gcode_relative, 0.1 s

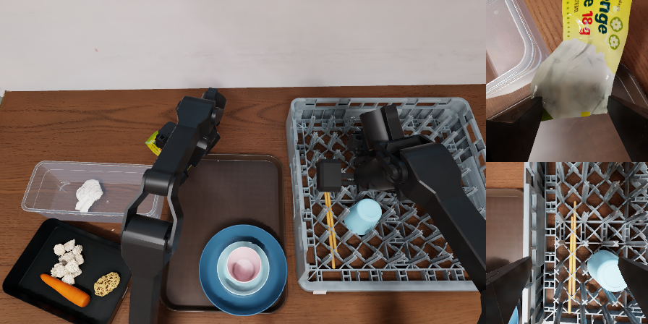R 340 -182 195, 34 7 -94, -3 -100 -8, 86. L 441 196 84, 2 38 -92, 83 -52 -19, 61. Camera 61 57 837, 46 -2 -89, -4 -100 0

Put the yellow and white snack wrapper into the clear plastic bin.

T1 G91 G1 X0.0 Y0.0 Z0.0 A0.0 B0.0 C0.0 S86.0
T2 G91 G1 X-0.7 Y1.1 Z19.8 A-0.9 B-2.0 C0.3 S58.9
